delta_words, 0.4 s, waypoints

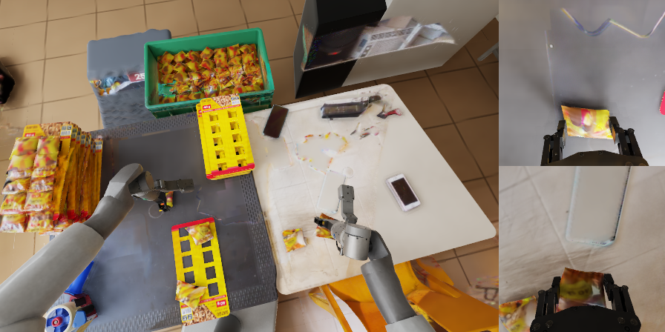R 275 859 68, 4 96 28, 99 0 -14, 58. L -321 883 150, 0 100 0, 26 0 -97, 57. Camera 907, -1 95 31, 100 1 0

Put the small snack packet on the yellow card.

R left 65 up 1 near 22 ccw 7 close 4 L right 1 down 9 tipaway 0 close 5
